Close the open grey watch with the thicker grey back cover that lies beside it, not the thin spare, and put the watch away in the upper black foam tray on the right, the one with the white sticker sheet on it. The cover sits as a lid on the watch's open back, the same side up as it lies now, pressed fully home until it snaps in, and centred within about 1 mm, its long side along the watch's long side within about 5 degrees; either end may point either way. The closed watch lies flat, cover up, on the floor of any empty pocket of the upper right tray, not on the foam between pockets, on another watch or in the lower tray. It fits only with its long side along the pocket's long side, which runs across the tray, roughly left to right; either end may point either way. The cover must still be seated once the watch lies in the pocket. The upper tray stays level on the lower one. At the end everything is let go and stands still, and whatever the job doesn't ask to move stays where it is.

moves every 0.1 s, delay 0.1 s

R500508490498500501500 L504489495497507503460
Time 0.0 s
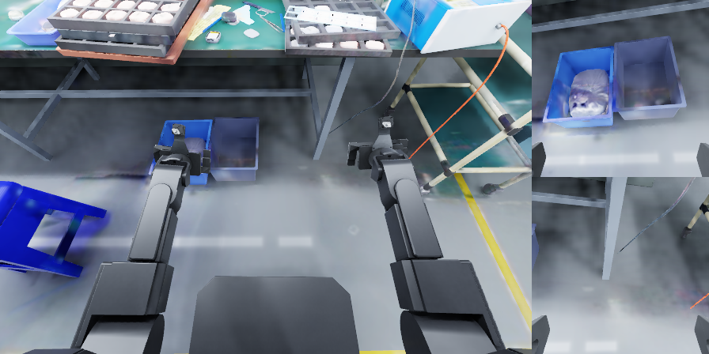C560 R573625352510550586599486497099e578604233 L437630350491555583599516500099e429604233

R500516481495500501500 L507478490494514507460
R500524471493500502500 L503467491495516509470
R500524469493500502500 L500469491495516510491
R500522470494501502500 L505472492495517509500
R501520471495501502500 L506472493495517509500
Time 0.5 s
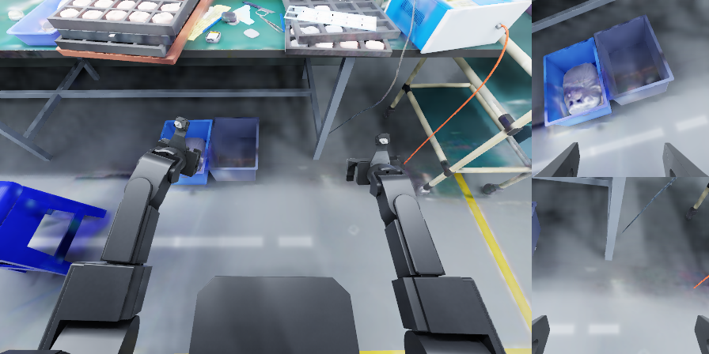C560 R572636340509559580599487498099e578604225 L442623343506567574592524470054e418600234

R501521471494501503500 L503469495495516510500
R501522470494500503500 L504466498496516509500
R500521471495500502500 L504467497496517509500
R500522470494501502500 L504470496496517509500
R501522470494501502500 L503470496496516509500
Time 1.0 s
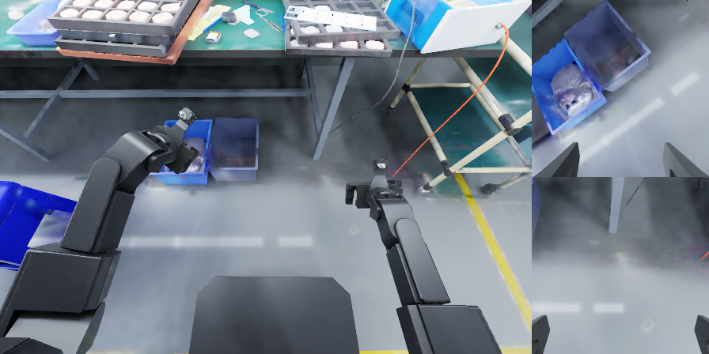C560 R572647326508567574599489499099e578604215 L445612339517578561575530441054e406592241

R501521471494501502500 L504471496495516509500
R500523470494501502500 L504471496495517510500
R500525470493501503500 L503472496496516510500
R499526469493501503500 L503472495496516509500
R500529468492501503500 L504474494494517509500e471459529
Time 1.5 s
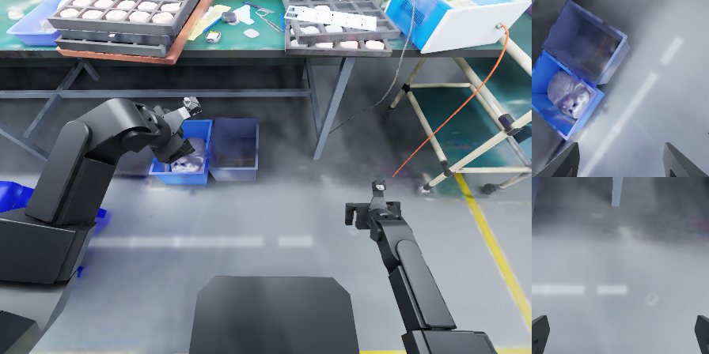C560 R572657313507573568600492500099e578602206 L448601334522587544550529418054e397581252

R500531465492501503500 L502474495495516510500e470452532
R501531465492501502500 L497474495495516513500
R500531465491501502500 L503476493494516510500
R500531466491501503500 L506477494494517509500e484449531
R499530466492501503500 L500477494494516510500e480435531
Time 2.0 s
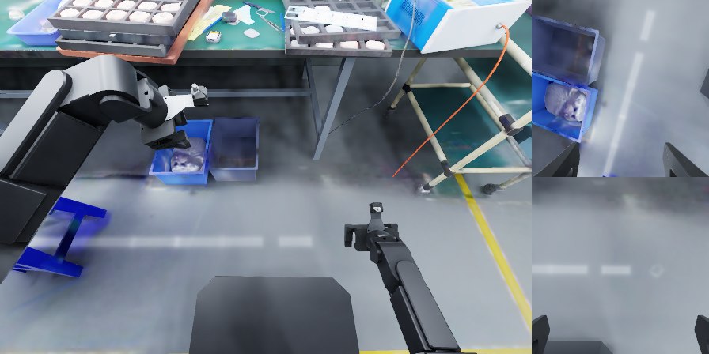C560 R572669299504580560600494500099e577601199 L454589329522594526518522404054e388561267

R500530464492501502500 L492477496494515512500
R500531463491502503500 L497478495494515511500
R500531464491502503500 L501481494493515510500e499438527
R500521477494501502500 L496487497497508508500e498452516
R499519478495501502500 L492487500498506508500
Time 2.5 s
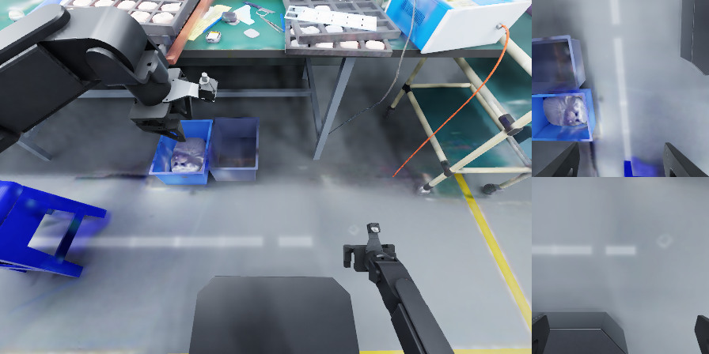C560 R572680286503586551600497500099e577599195 L455578327512598513490514402054e385535281

R499518479495501502500 L496490494495509506500
R499520474494501502500 L500489496495509506500
R499515480495501502500 L501488502499504504500e505468510
R499513483496501502500 L501493501499504504500
R499511487497501501500 L499494498498506504500
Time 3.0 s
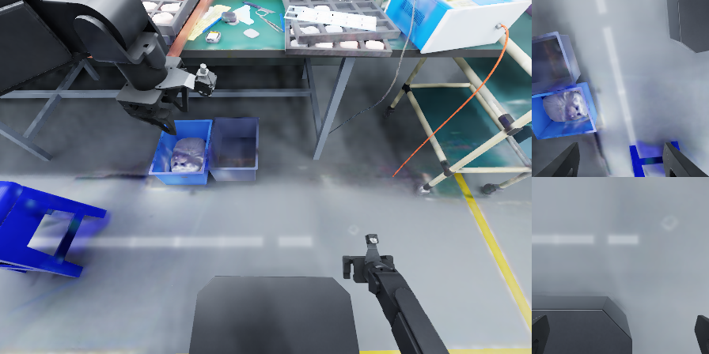C560 R572685280501588548600498500099e577599193 L454574324505600504478505403054e386521285

R500512485496501501500 L503492499498505502500
R499512485496501501500 L503492500499504502500e507473508
R499511486496501501500 L501494500499504503500e507469507
R498510486496501502500 L497492502500504505500
R498510487497501502500 L501495500499503503500
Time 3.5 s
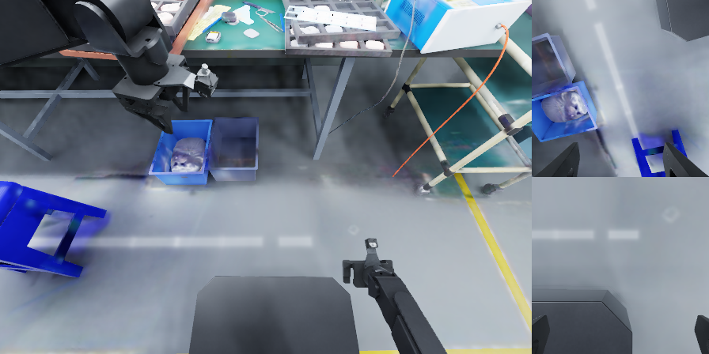C560 R572688276501589546600498500099e577599193 L455571323502600501470502405054e389512288

R498510486497501501500 L502496498498503502500
R499508488497501501500 L501495500e506476503
R498506491 L500496502e505477502
R498505494 L495496504502500503500
R498504494
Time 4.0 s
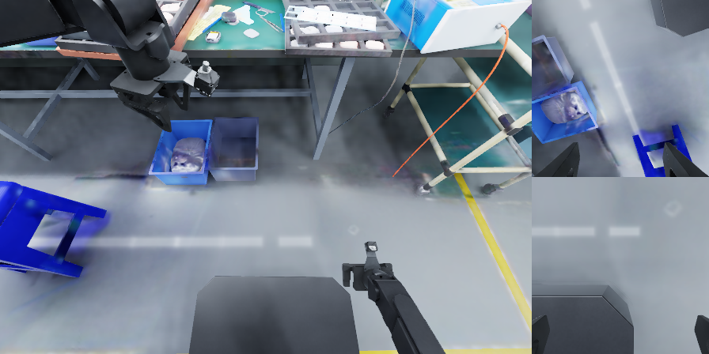C560 R572689274501590544600499500099e577599193 L455570323500600499467499406054e391506289

R498504494
R498504494
R498503495
R498502496
R498501498
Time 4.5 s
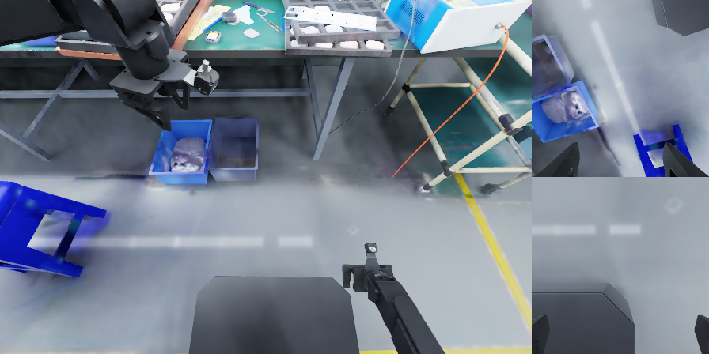C560 R572690273501590544600499500099e577599193 L455570323500600499467499406054e391506290

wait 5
B505500500
B510499500
B515498500
B519497500
B520497500
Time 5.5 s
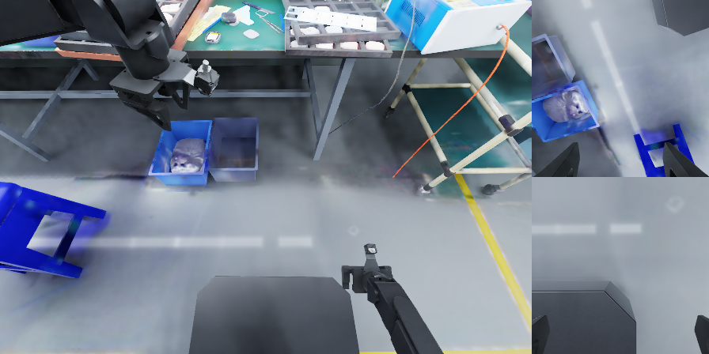C560 R572691273501590543600500499099e577599192 L455570323500600499467500406054e391506289

B521496500
B520496500
B520496500
B520496500
B520496500
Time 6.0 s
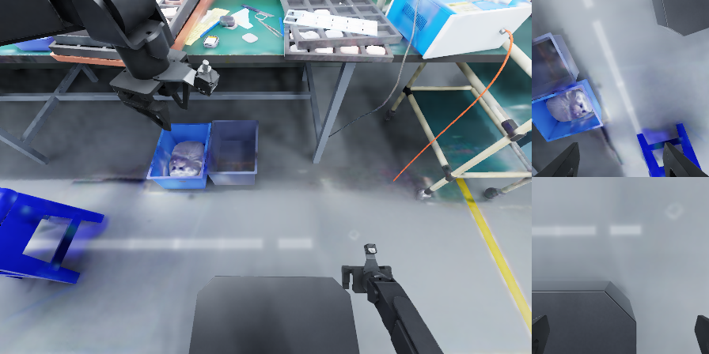C560 R572691273501590543600500499099e577599192 L455570323500600499467500406054e391506289

B521496500
B521496500
B521496500
B521497500
B520497500
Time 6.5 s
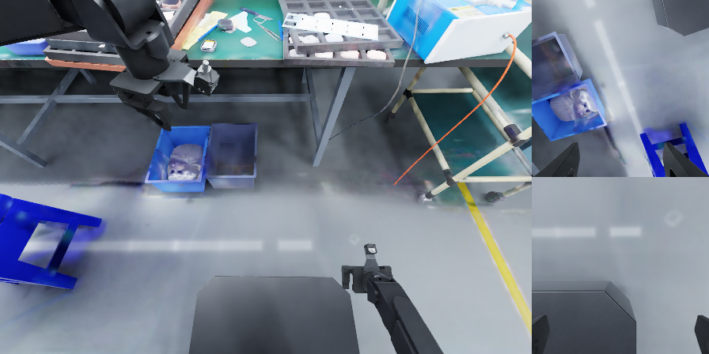C560 R572691273501590543600500499099e577599192 L455570323500600499467500406054e391506289

B520497500
B520496500
B520496499
B521496500
B521496500
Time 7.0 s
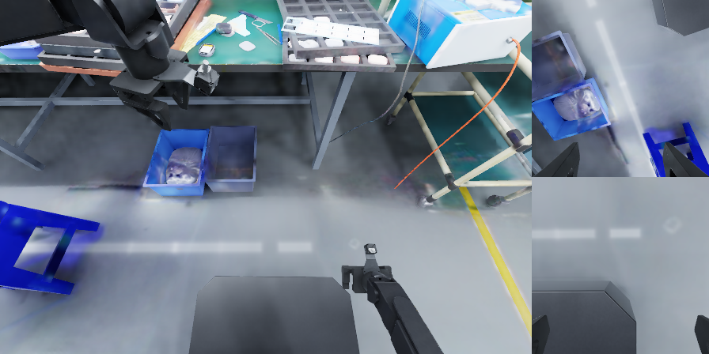C560 R572691273501590543600500499099e577599192 L455570323500600499467500406054e391506289

B521496500
B521496500
B520496500
B520496500
B520496500
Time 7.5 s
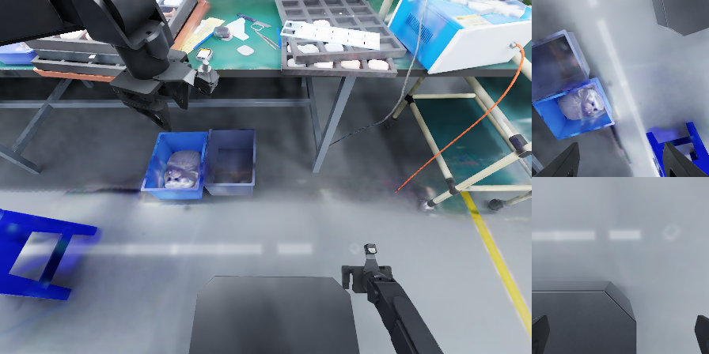C560 R572691273501590543600500499099e577599192 L455570323500600499467500406054e391506289

B520496500
B520496500
B521496500
B521497500
B521497500
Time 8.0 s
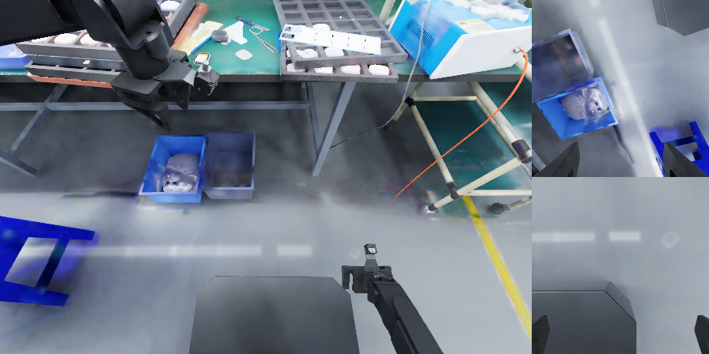C560 R572691273501590543600500499099e577599192 L455570323500600499467500406054e391506289

B521497500
B520496500
B520496500
B520496500
B520496500
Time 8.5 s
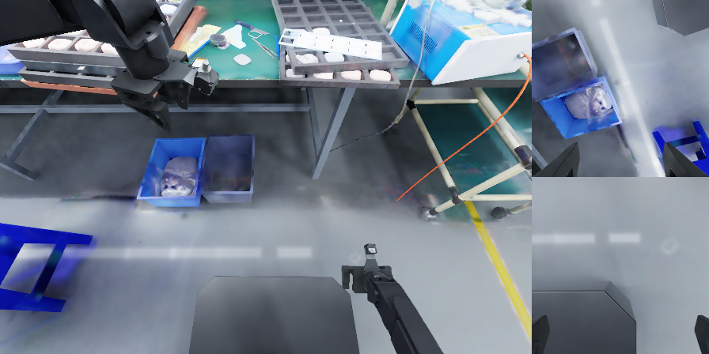C560 R572691273501590543600500499099e577599192 L455570323500600499467500406054e391506289

B520496500
B520496500
B520496500
B521496500
B521496500
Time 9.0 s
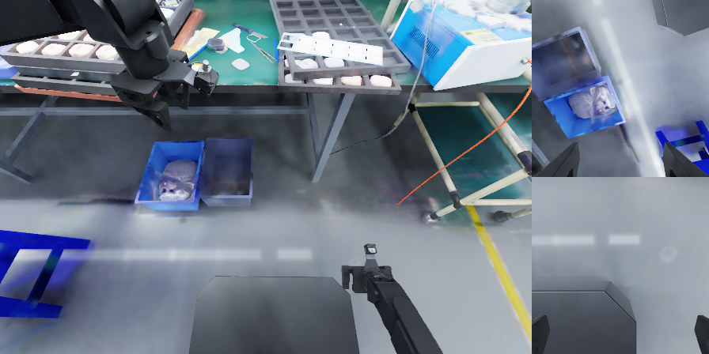C560 R572691273501590543600500499099e577599192 L455570323500600499467500406054e391506289

B521496500
B521496500
B520496500
B520497500
B520497500
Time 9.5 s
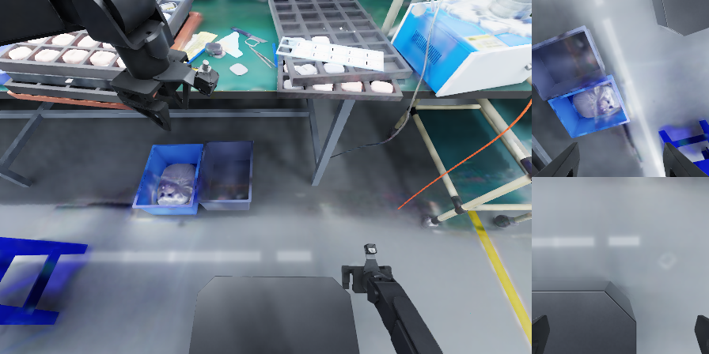C560 R572691273501590543600500499099e577599192 L455570323500600499467500406055e391506289

B520497500
B521496500
B521496500
B521496500
B521496500
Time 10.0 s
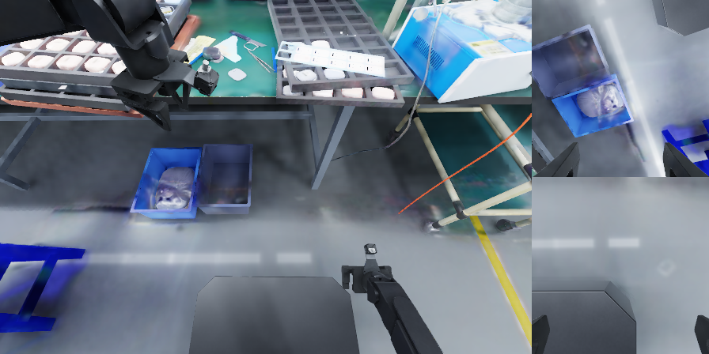C560 R572691273501590543600500499099e577599192 L455570323500600499467500406055e391506289

B520496500
B520496500
B520496500
B520496500
B520496500
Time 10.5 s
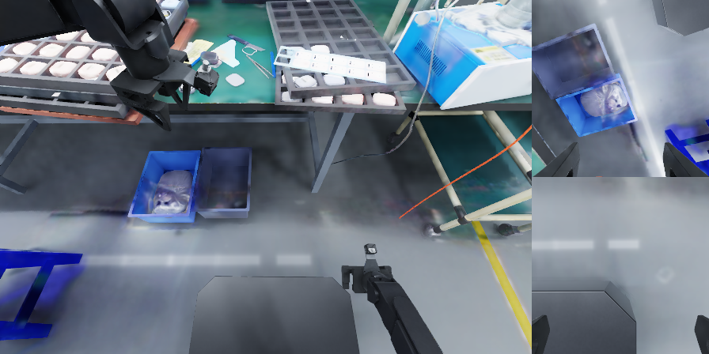C560 R572691273501590543600500499099e577599192 L455570323500600499467500406055e391506289

B521496500
B521496500
B521496500
B521497500
B520497500
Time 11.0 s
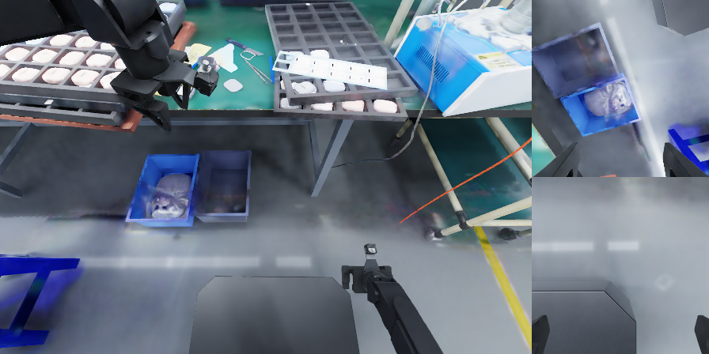C560 R572691273501590543600500499099e577599192 L455570323500600499467500406055e391506289

B520497500
B520496500
B520496500
B520496500
B520496500
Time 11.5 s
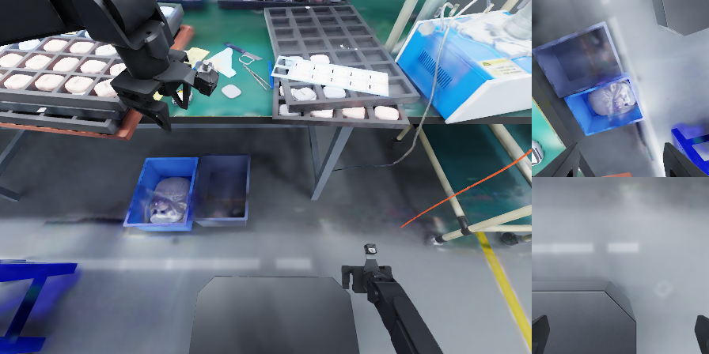C560 R572691273501590543600500499099e577599192 L455570323500600499467500406055e391506289

B521496500
B521496500
B521496500
B521496500
B520496500
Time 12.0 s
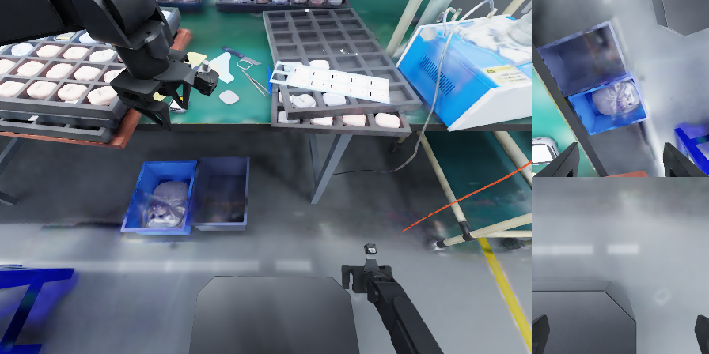C560 R572691273501590543600500499099e577599192 L455570323500600499467500406055e391506289

B520496500
B520496500
B520496500
B520497500
B521497500
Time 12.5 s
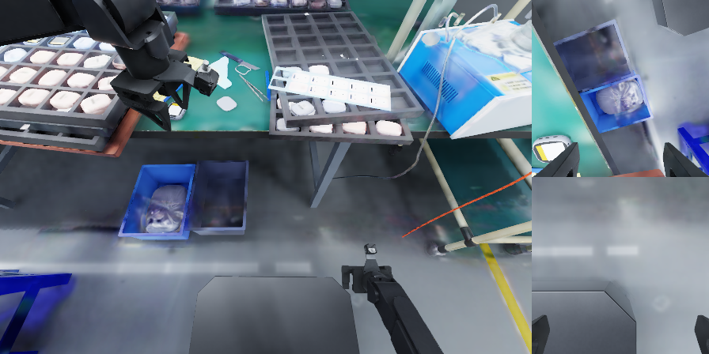C560 R572691273501590543600500499099e577599192 L455570323500600499467500406055e391506289

B521497500
B521496500
B521496500
B520496500
B520496500
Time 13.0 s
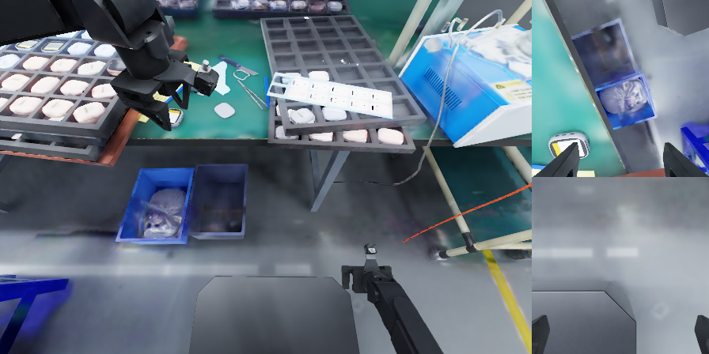C560 R572691273501590543600500499099e577599192 L455570323500600499467500406055e391506289

B520496500
B520496500
B520496500
B521496499
B521496500
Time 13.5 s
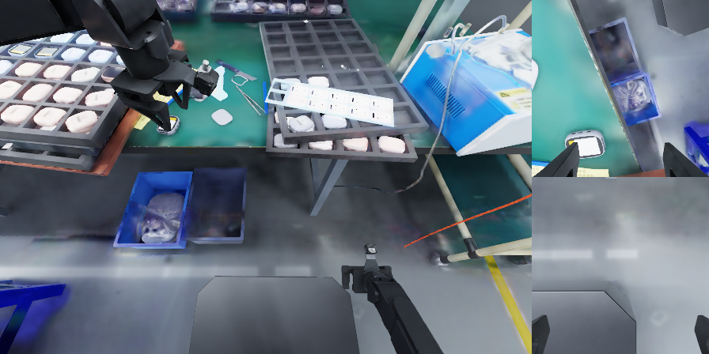C560 R572691273501590543600500499099e577599192 L455570323500600499467500406055e391506289

B521496500
B521496500
B520496500
B520496500
B520497500
